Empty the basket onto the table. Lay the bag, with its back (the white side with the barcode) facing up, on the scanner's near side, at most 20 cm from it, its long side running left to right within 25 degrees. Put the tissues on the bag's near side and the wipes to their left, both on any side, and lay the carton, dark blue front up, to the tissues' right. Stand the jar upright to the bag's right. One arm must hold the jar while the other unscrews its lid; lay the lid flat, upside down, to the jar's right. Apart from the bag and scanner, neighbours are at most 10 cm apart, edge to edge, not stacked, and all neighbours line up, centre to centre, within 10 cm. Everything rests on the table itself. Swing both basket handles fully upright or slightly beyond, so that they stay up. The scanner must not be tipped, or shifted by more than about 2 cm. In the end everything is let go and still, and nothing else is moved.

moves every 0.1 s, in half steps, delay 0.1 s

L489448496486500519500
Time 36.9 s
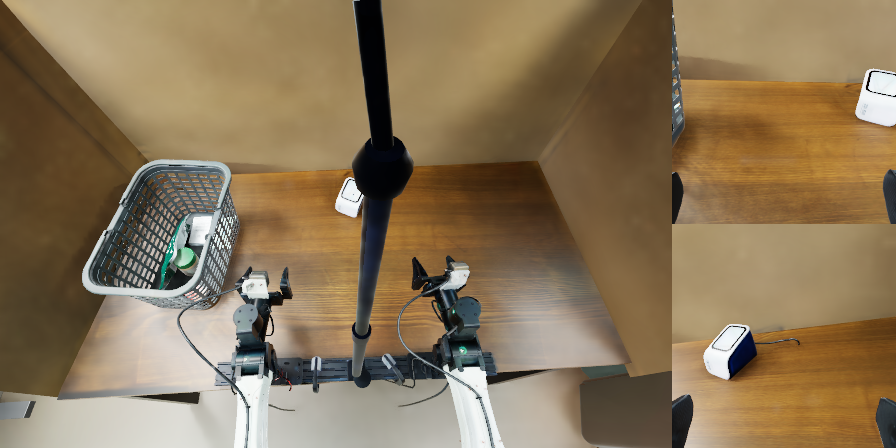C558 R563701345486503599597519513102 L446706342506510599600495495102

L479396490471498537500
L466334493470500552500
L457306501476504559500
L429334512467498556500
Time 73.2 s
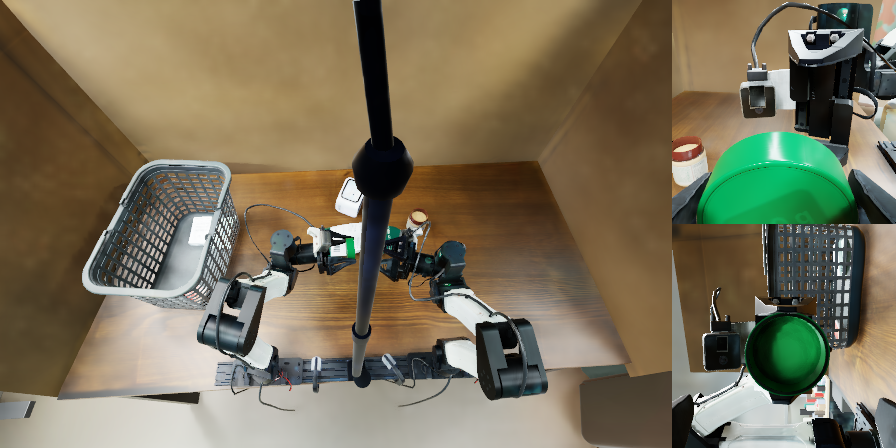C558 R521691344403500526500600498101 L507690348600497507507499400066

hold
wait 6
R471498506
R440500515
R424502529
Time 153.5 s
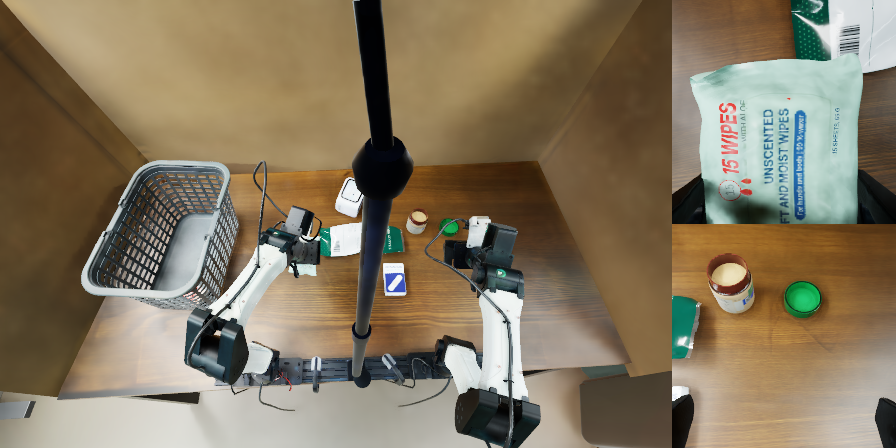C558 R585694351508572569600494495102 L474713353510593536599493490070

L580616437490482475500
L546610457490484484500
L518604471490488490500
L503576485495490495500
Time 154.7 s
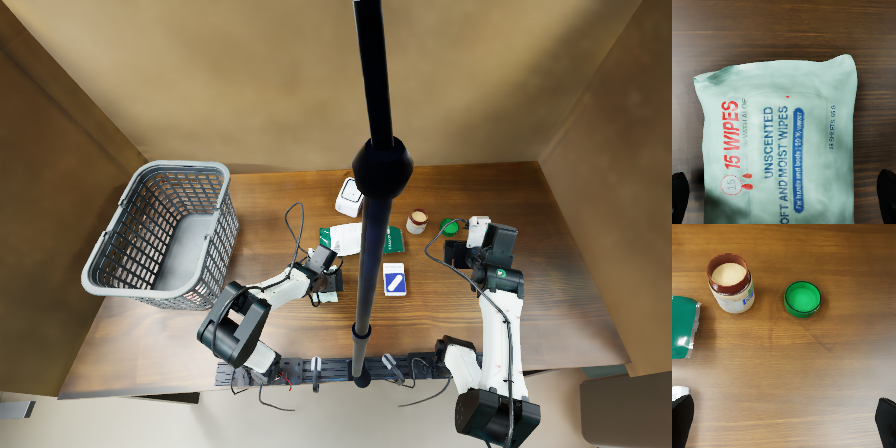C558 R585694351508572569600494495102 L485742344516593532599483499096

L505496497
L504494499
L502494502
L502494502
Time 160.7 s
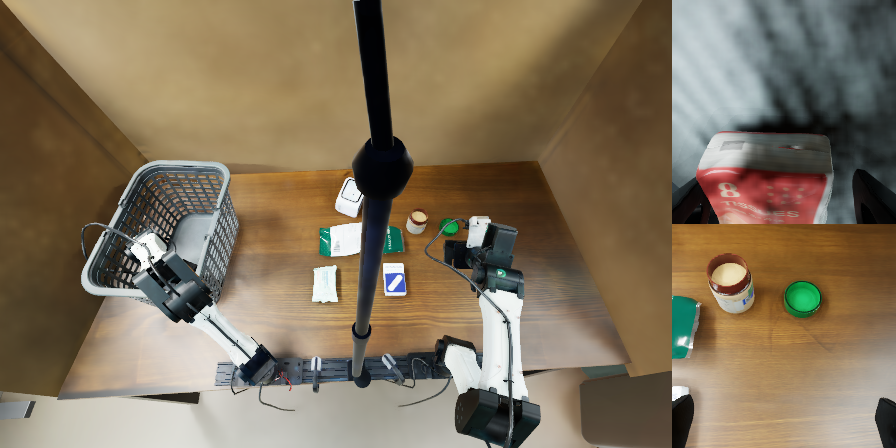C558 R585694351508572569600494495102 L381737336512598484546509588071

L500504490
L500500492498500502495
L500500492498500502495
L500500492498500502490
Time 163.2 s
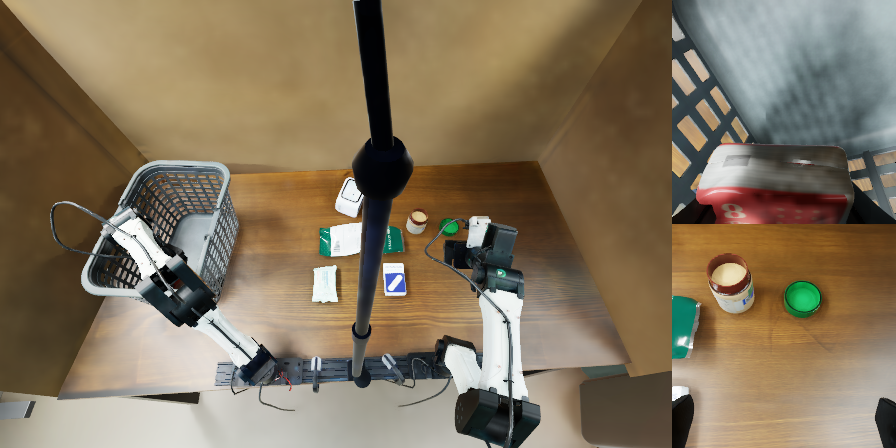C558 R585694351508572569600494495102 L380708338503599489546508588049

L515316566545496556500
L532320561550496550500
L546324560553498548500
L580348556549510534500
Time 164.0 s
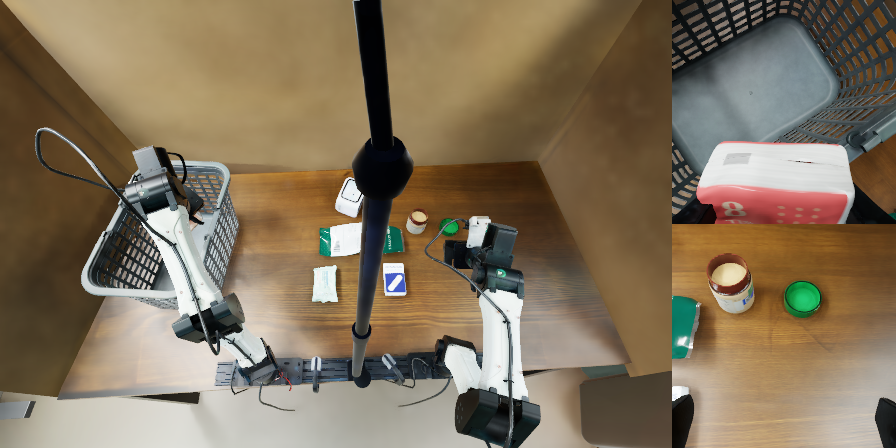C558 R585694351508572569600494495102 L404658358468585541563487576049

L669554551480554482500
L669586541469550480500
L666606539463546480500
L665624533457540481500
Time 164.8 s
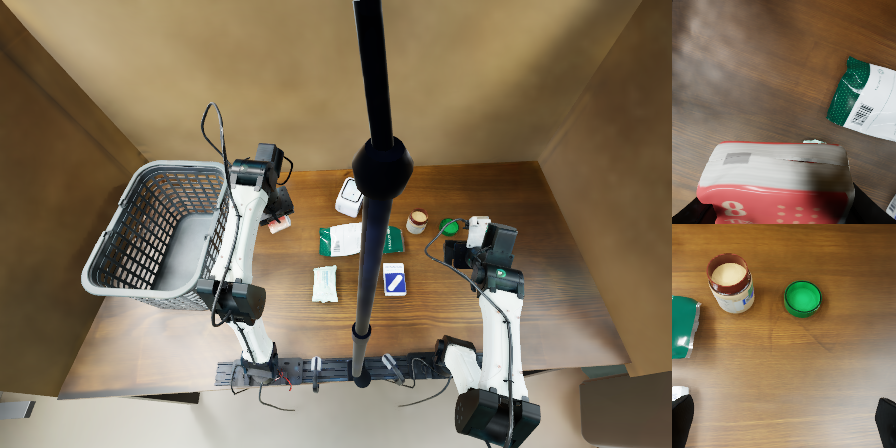C558 R585694351508572569600494495102 L458681368499597523594493534049

L662626481454528498500
L659628471458526503500
L658628465461524507500
L652624456465522510500
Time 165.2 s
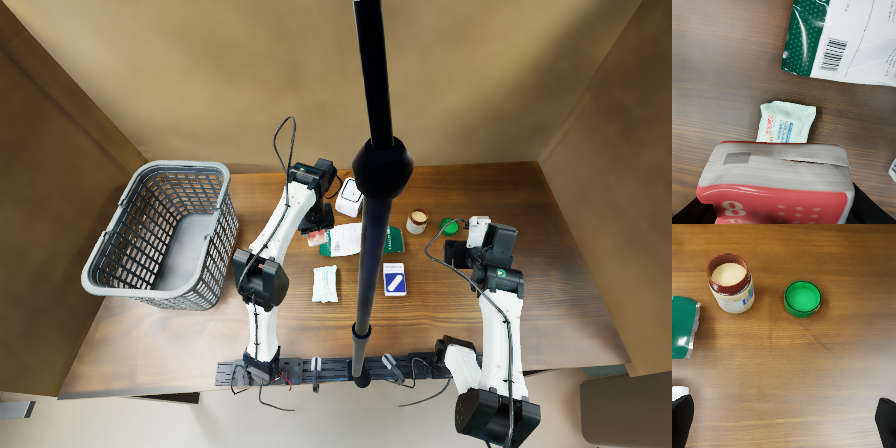C558 R585694351508572569600494495102 L484700365500600501599500516049

L650622455472520510500
L636628456478516511500
L622638459484512510500
L576632473489504506500
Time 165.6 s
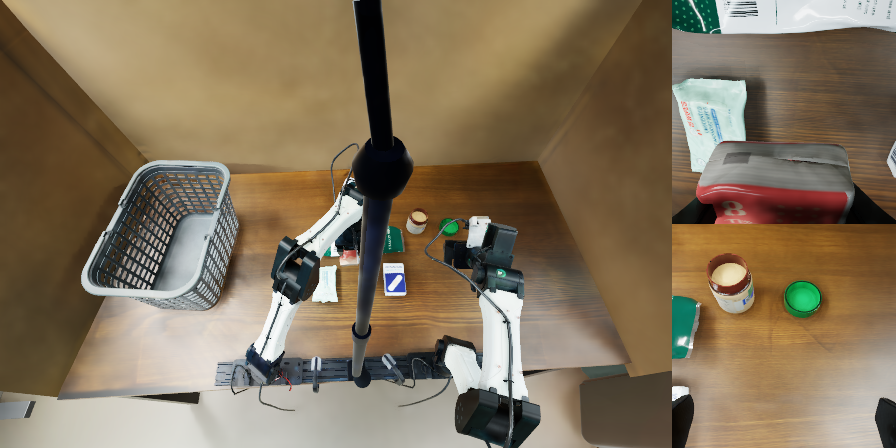C558 R585694351508572569600494495102 L507721357491599487600509500049

L537624484493498504500
L505600487491496506500
L497586484489496506500
L495564485489496506533
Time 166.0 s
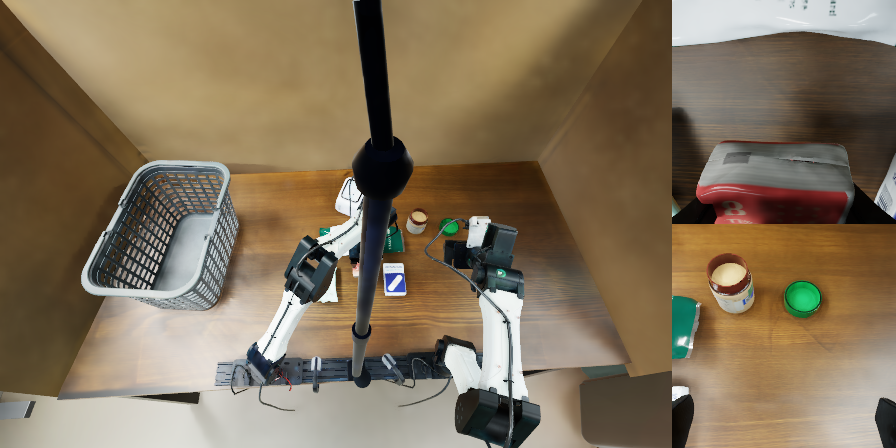C558 R585694351508572569600494495102 L515737355492599487600508497049

L495546487489496506533
L495534489491496506517
L498532490491496504500
L497532488491496504500
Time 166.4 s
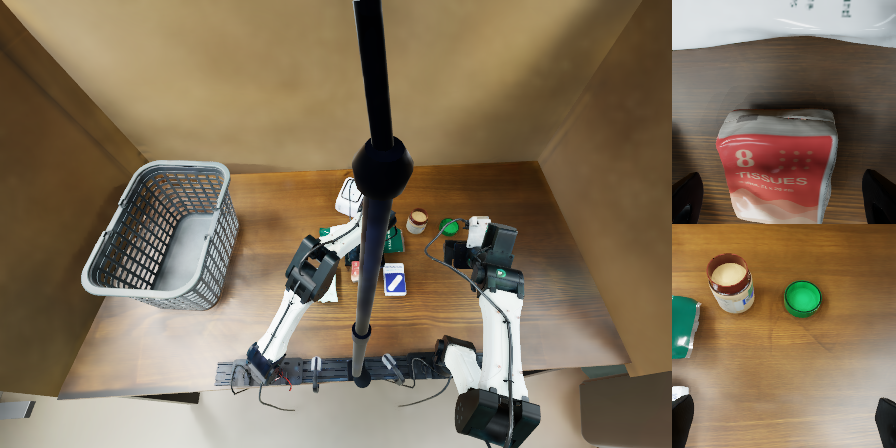C558 R585694351508572569600494495102 L515739355491599487600509497081

L497532488491496504500
L498526490493496504500
L499516494
L501506496
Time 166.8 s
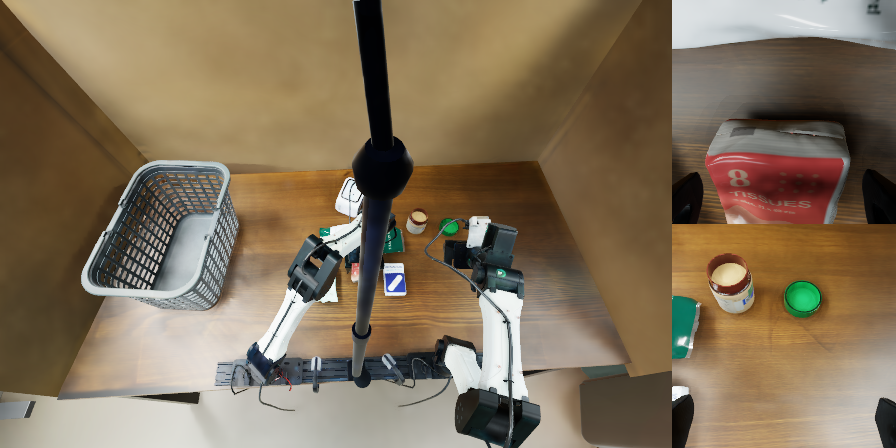C558 R585694351508572569600494495102 L514743354489598484599511498081

hold
hold
hold
L498464500502500500500
L498428500503500497500
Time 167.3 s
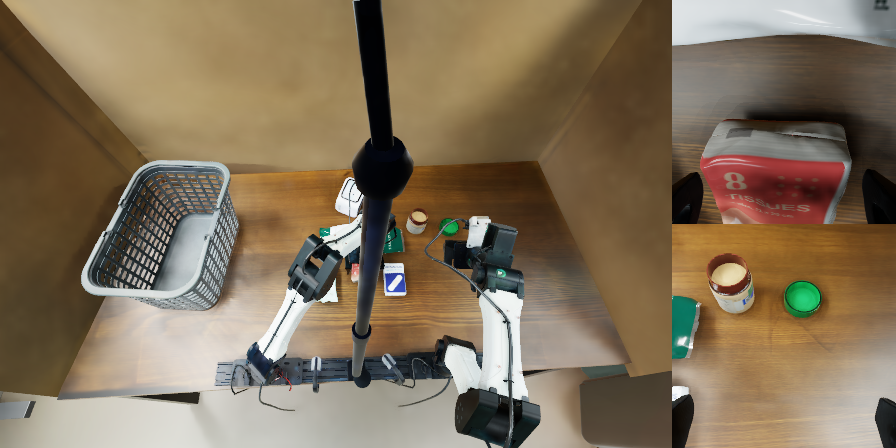C558 R585694351508572569600494495102 L514743354489598483599511499081

L496372511510502492500
L502322528520502481500
L467304554529506473500
L427310578536508468500
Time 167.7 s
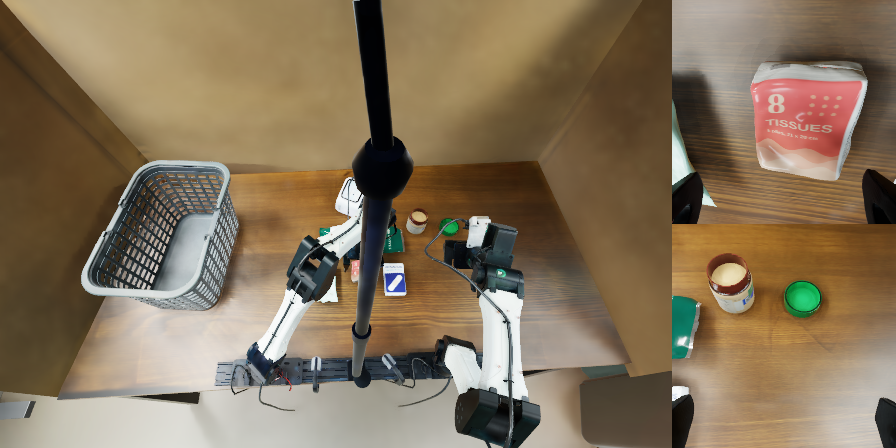C558 R585694351508572569600494495102 L512730352488597480599512499081

L382334587536510469500
L363356585538516475500
L359368576543522480495
L357372568546526486495
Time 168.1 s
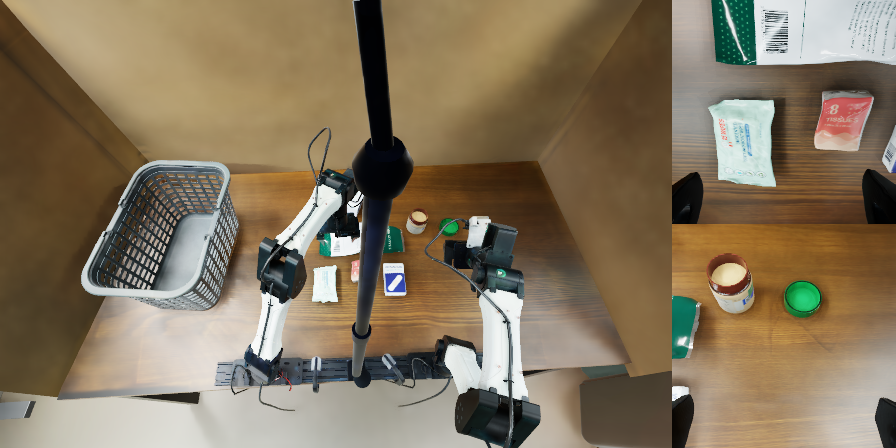C558 R585694351508572569600494495102 L493707366503600496600497502080

L351376559552526493490
L348380556555526500490
L344384547555526508490
L343386541556524514490
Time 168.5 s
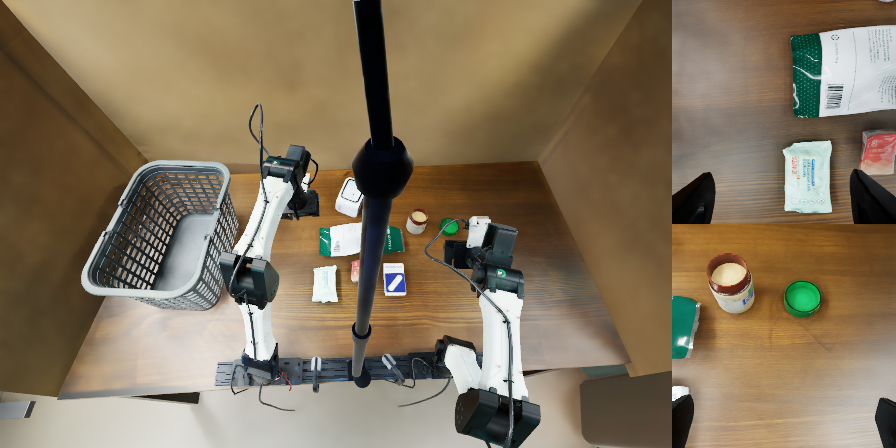C558 R585694351508572569600494495102 L468691379509597521600492496067

L340390535554522523490
L339392529554520529490
L340404525550516530490
L340414519545512529490
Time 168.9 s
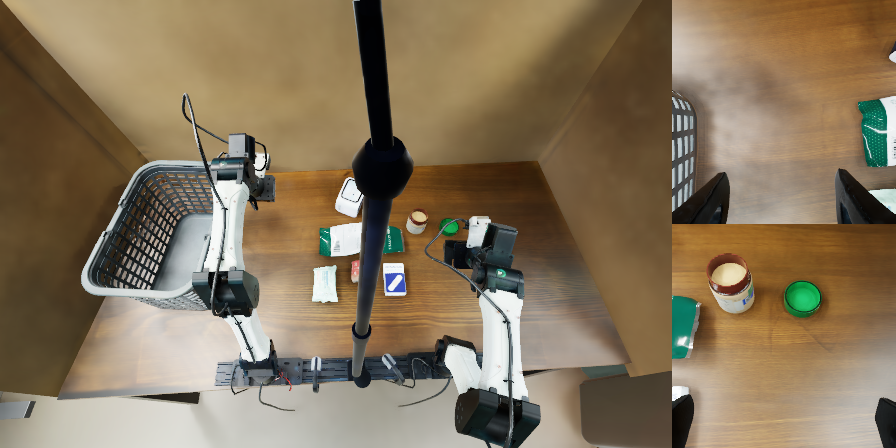C558 R585694351508572569600494495102 L440677388502587549600502492051

L367434509534508523490
L394450503527508519490
L448462495517510513490
L483468489512510508493
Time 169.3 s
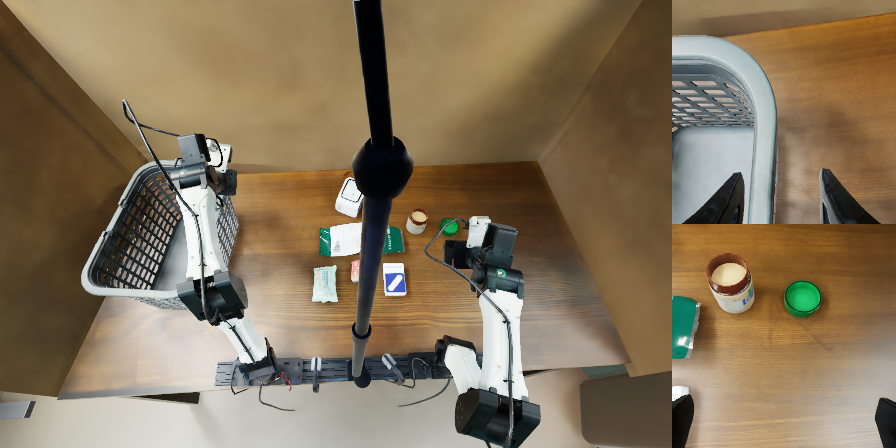C558 R585694351508572569600494495102 L416671393492578562599513496035

L504468491510510506500
L508466490510508506500
L506462489510506506500
L506462489510506506500
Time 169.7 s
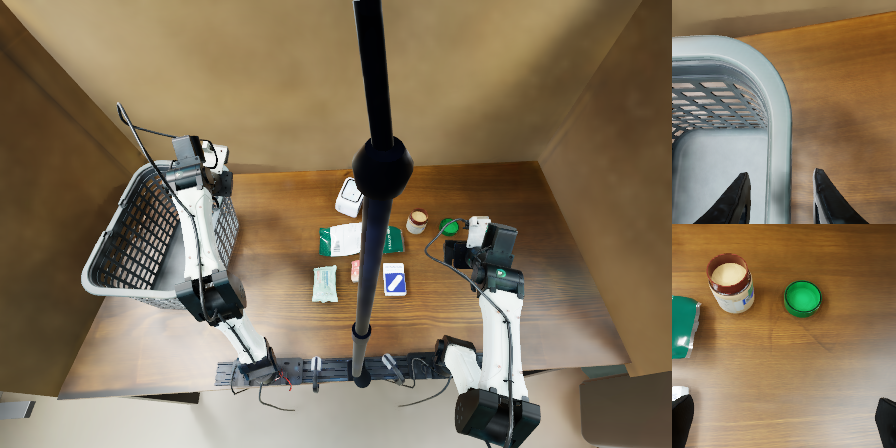C558 R585694351508572569600494495102 L414671393493577563599514493031

L504464491509504504500
L503476493507502503500
L500490500
hold
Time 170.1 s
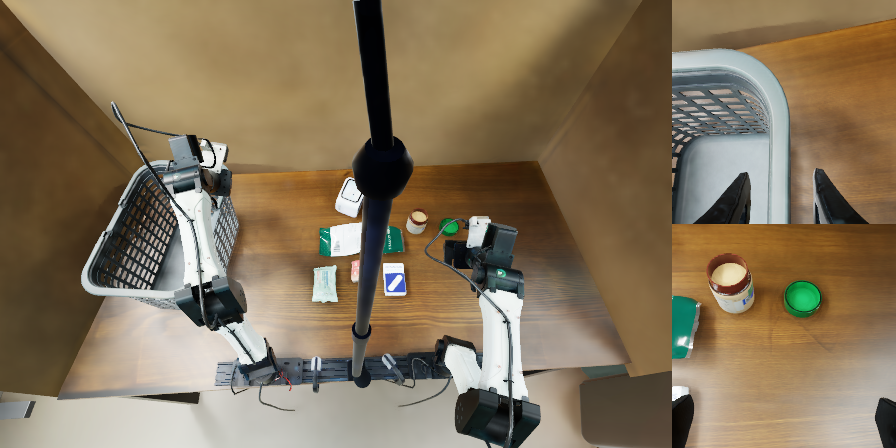C558 R585694351508572569600494495102 L415667391493575566598516492031

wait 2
L497512515496500499500
L496524529493498495500
L493534544490498494500
L495544550488498492500
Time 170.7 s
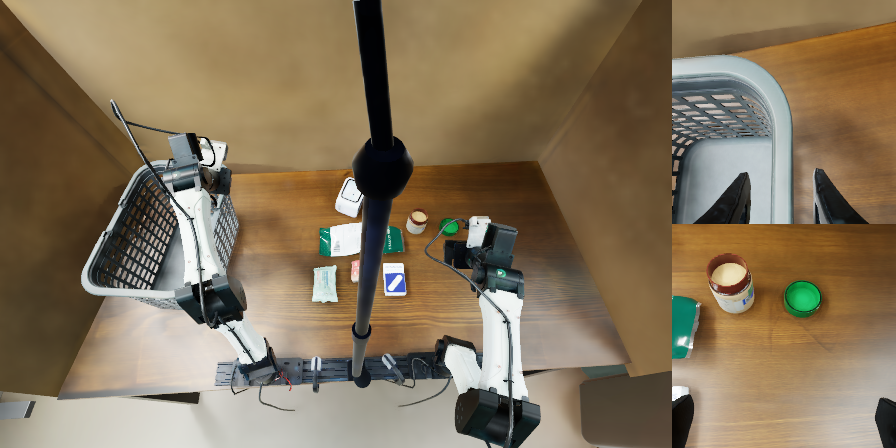C558 R585694351508572569600494495102 L414667393493575566598516492031

L496544548488496492500
L497536544490496492500
L501528531495496495500
L502526520
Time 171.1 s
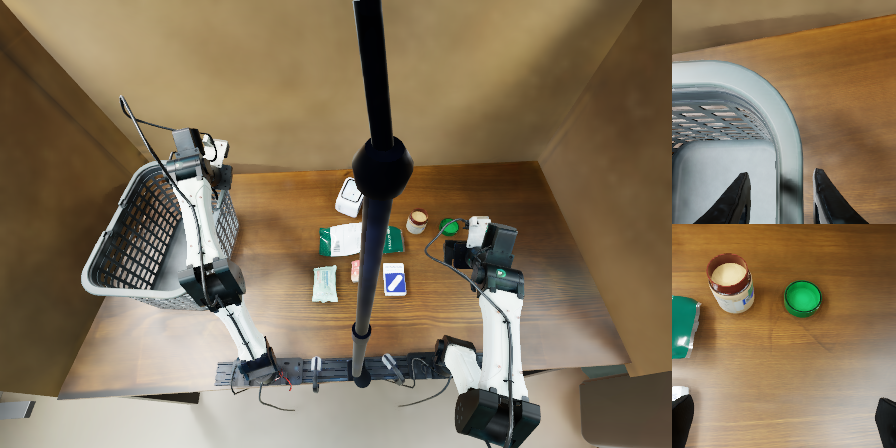C558 R585694351508572569600494495102 L413673399495579561599513491031

L503526512
L505536505495498495500
L506528501495498495500
L506514501
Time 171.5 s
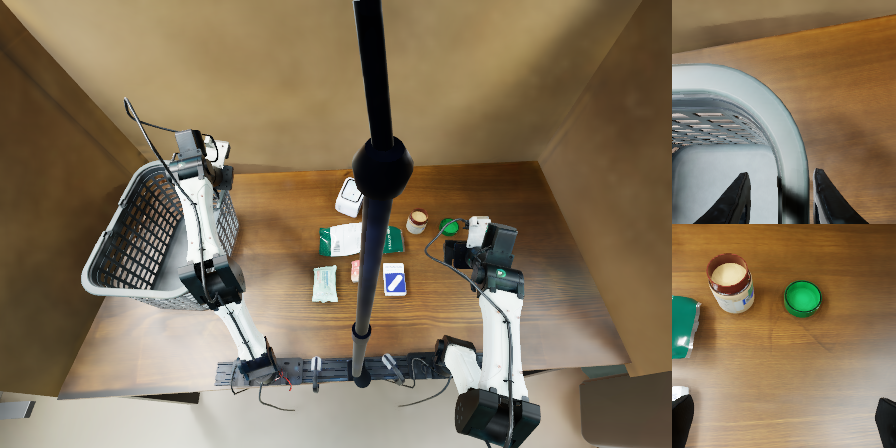C558 R585694351508572569600494495102 L412677401495579561599513492031

L506506499
L506504499
L506506499
L506504499
L506504499
L504500499
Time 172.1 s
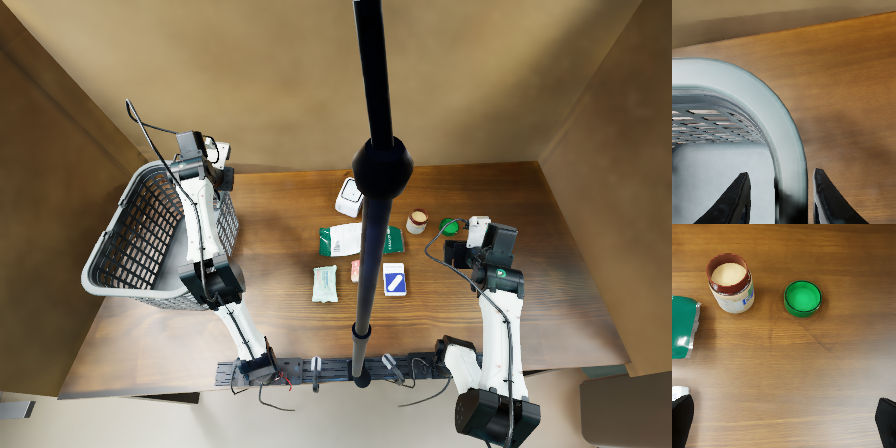C558 R585694351508572569600494495102 L412678401495580560599512492031

L504498501
L504496501
L504496501
L504496501
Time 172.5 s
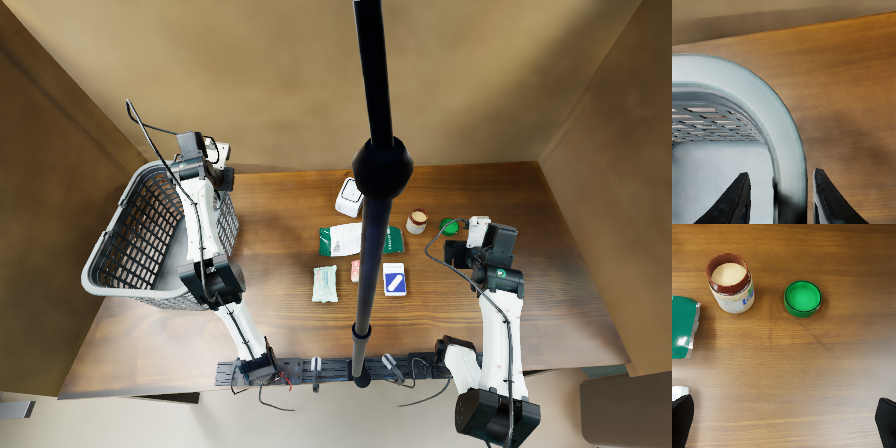C558 R585694351508572569600494495102 L412678401495580560599511493031

L504496501
L502496500
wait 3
L500498500500500502495
L500496500500500502495
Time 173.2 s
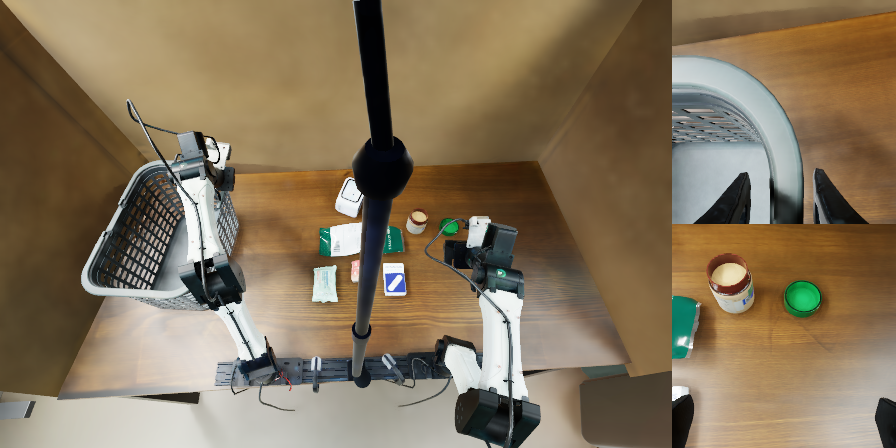C558 R585694351508572569600494495102 L413678401495580560599511493029

L500496500500500502492
L498498500500500500492
L498498498500500500492
L498498500500500502492
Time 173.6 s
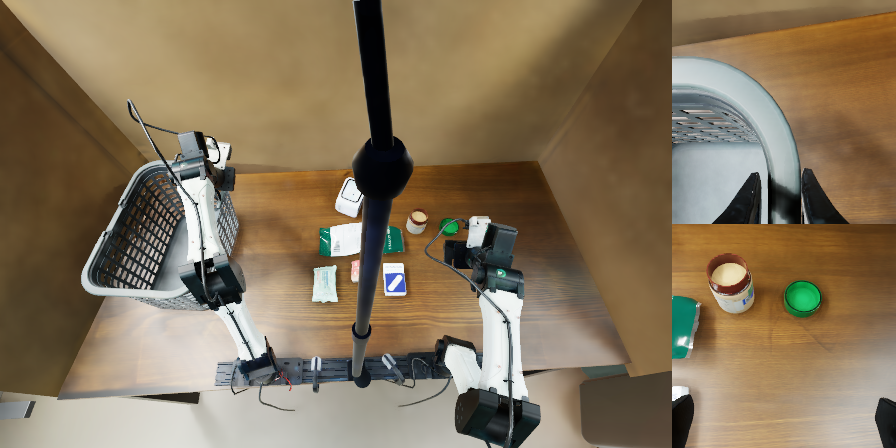C558 R585694351508572569600494495102 L413678401496580560599511492018

L496498499500498502493
L496498499500498502495
L496498499500498502495
L496498499500498502506
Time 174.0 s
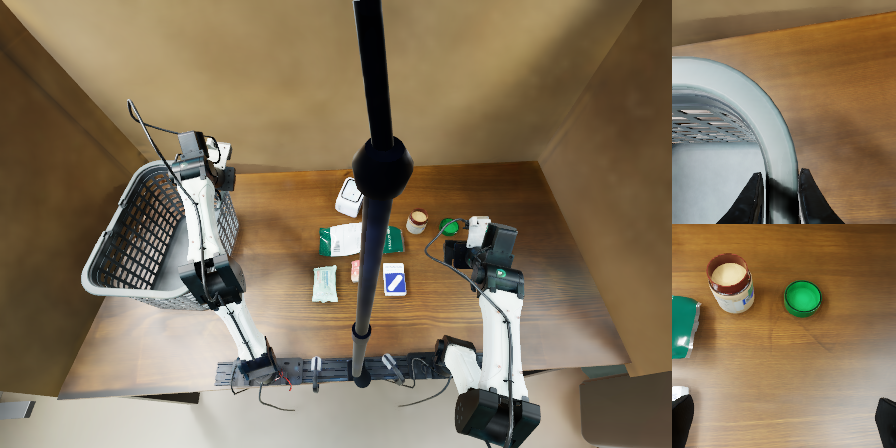C558 R585694351508572569600494495102 L413678401496580560599511492017

hold
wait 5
L498498500500500500514
L498498500500500500513
L498498500502500500507
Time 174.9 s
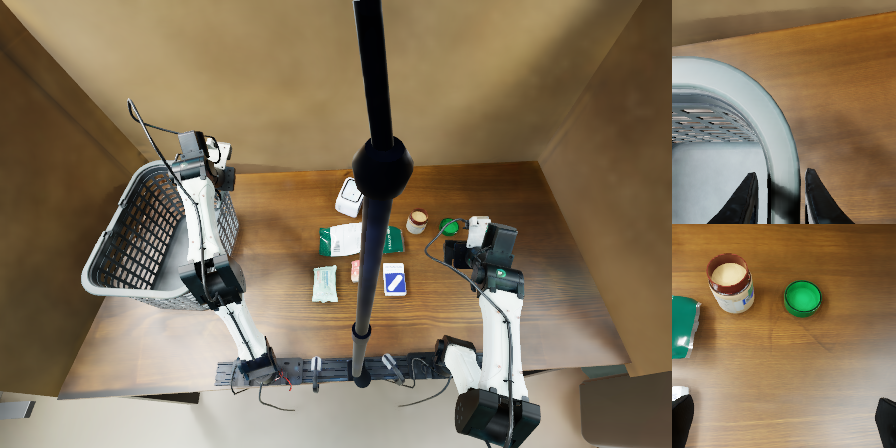C558 R585694351508572569600494495102 L413678401495580560599512493026

hold
L500506500
L502512500
L502510500
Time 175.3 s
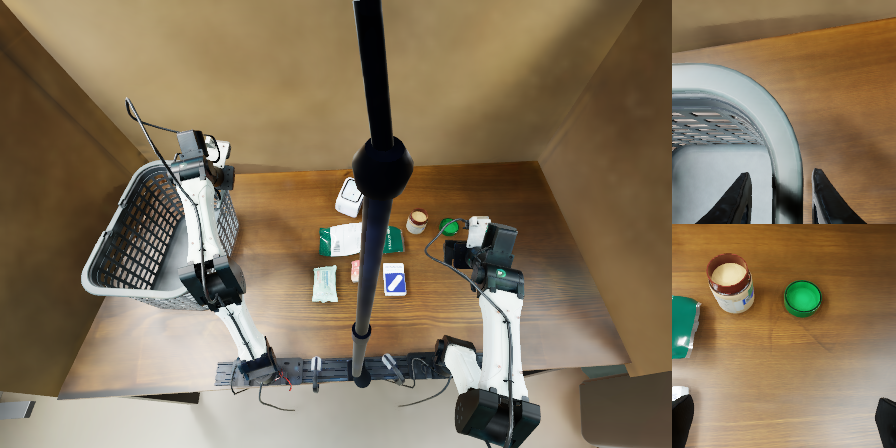C558 R585694351508572569600494495102 L413676401494579562599513493030

L504506499
L504504499
L502504500
L502504502
L502504502
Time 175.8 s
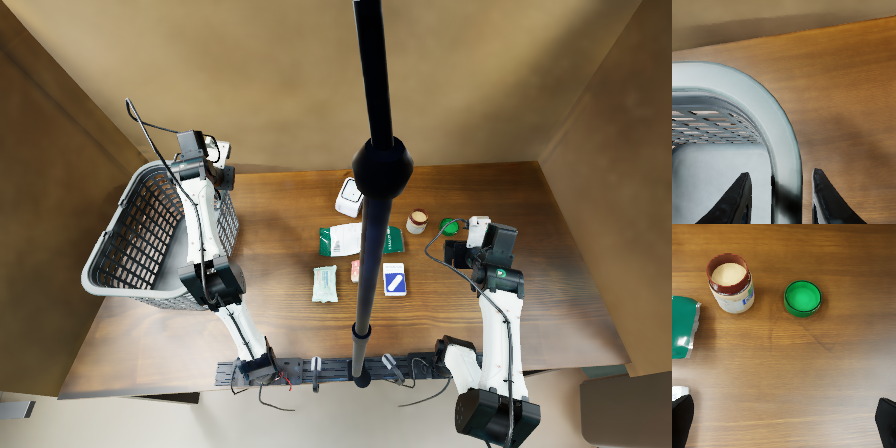C558 R585694351508572569600494495102 L413676401494579561599512493030

L502504502
L502504502
L502504502
hold
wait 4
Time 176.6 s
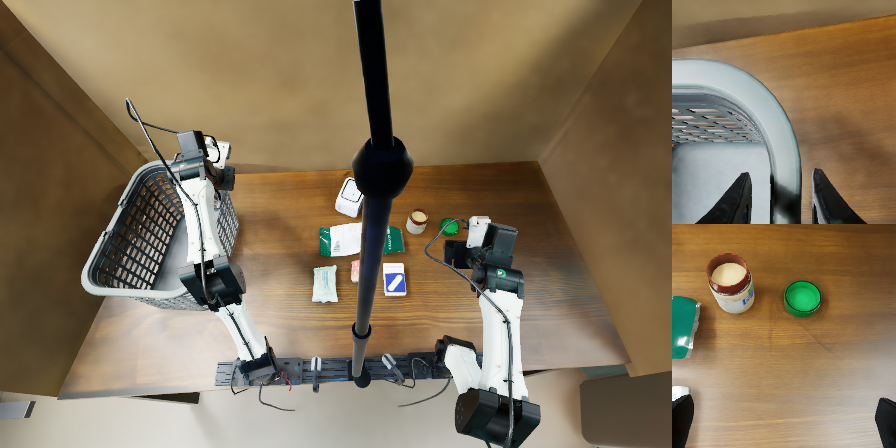C558 R585694351508572569600494495102 L413677401495579561599512493030

L501502504
L502504502
L501506504
L500508502
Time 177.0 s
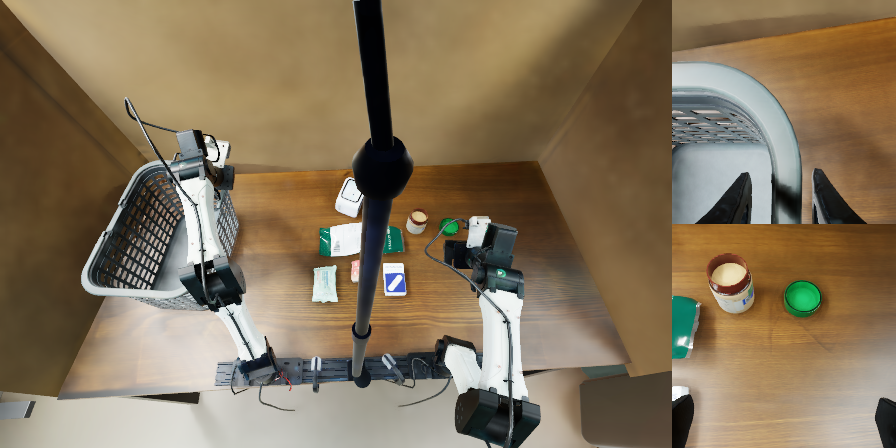C558 R585694351508572569600494495102 L413676401494579561599512493030

L500508502
L502504502
hold
hold
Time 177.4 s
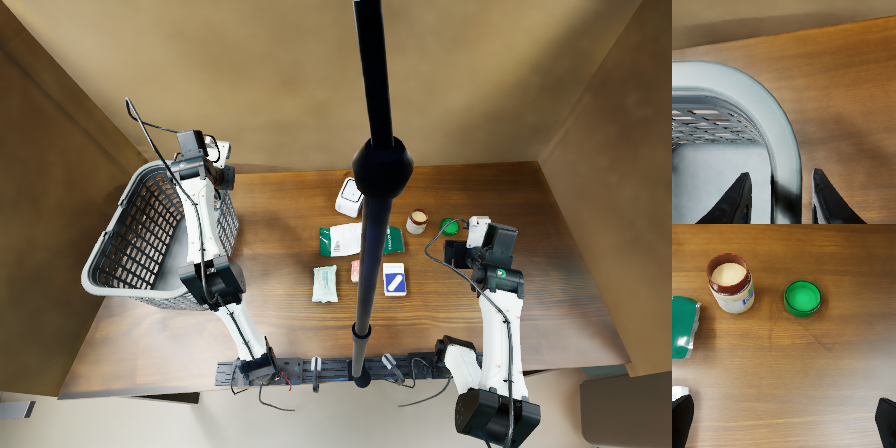C558 R585694351508572569600494495102 L413677401495579561599512493030

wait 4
L500500500500500500495
L500502500498500500495
L500500500500500500492
L500500502500500500492
L500498500500500500492
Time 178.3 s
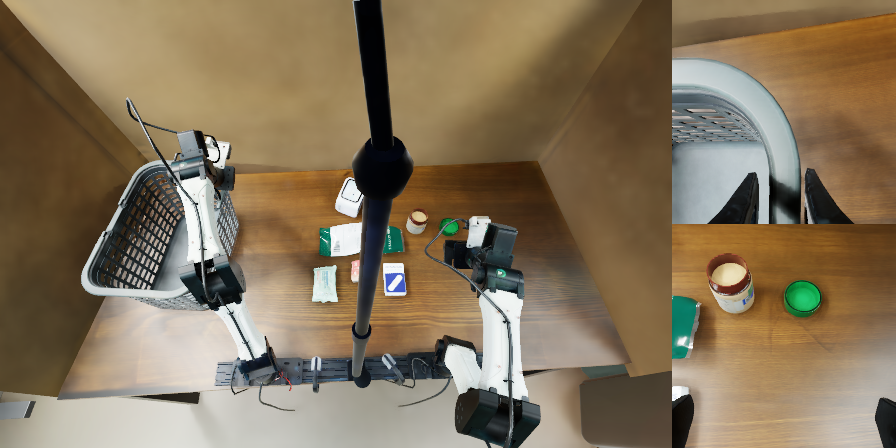C558 R585694351508572569600494495102 L413677401495580560599512493020

L500498500500500500492
L498498500500500502493
L496498501500498502495
L496500499500498502495
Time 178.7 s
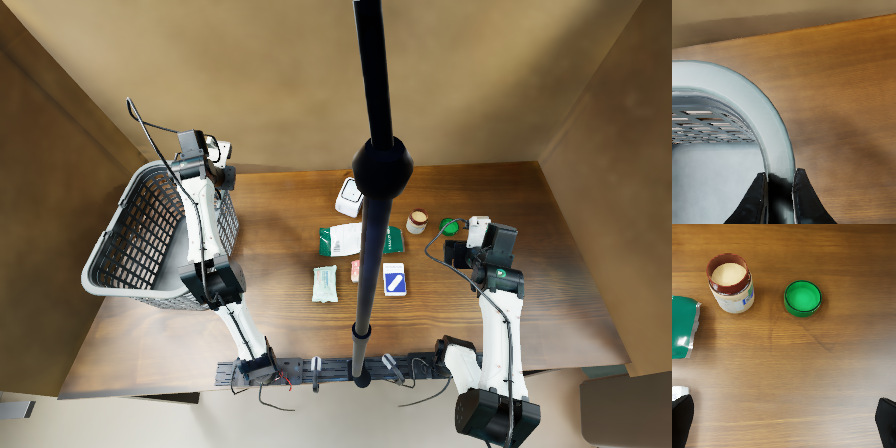C558 R585694351508572569600494495102 L414677401496580560599511492013

L496498499500498502495
L496500499500498502506
hold
hold
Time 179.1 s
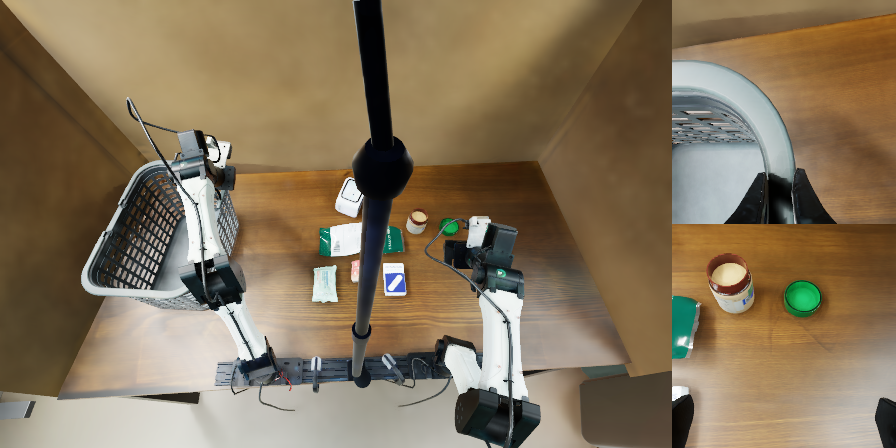C558 R585694351508572569600494495102 L414677401496580560599511492012

hold
L498500500500500500518
L498500498500500500518
L500500498500500500510
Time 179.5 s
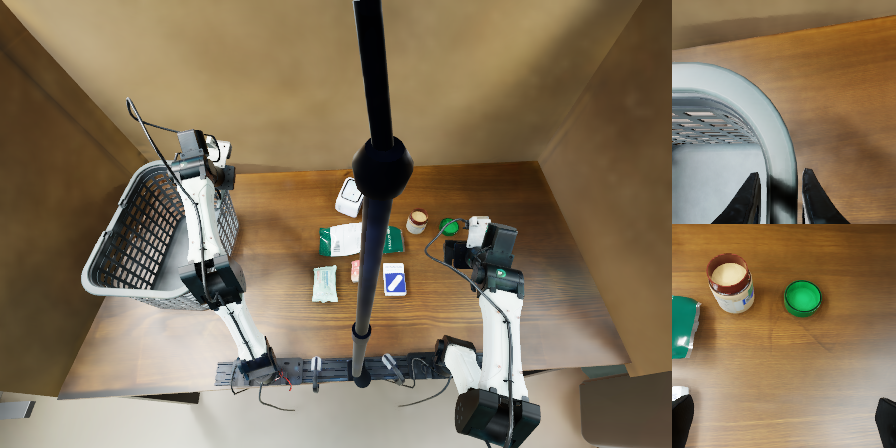C558 R585694351508572569600494495102 L413677401495579561599511493025

hold
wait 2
L502504498
L502506498
L499506496
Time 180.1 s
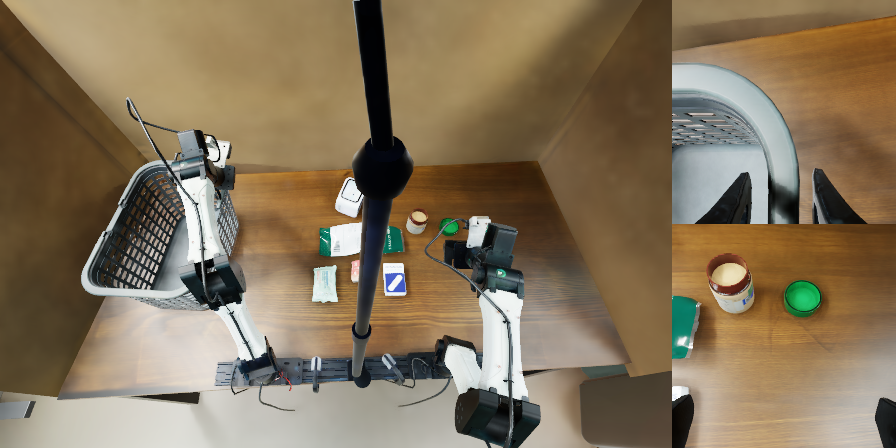C558 R585694351508572569600494495102 L413677402495579561599512493030

hold
L499494496
L499492496
L499492496
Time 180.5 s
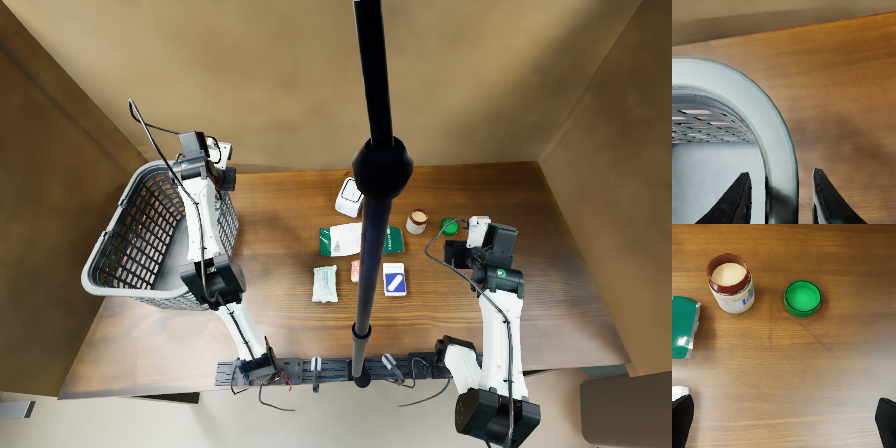C558 R585694351508572569600494495102 L413679402495580560599511493030

L499492496
L499490496
L500490498
L500492498
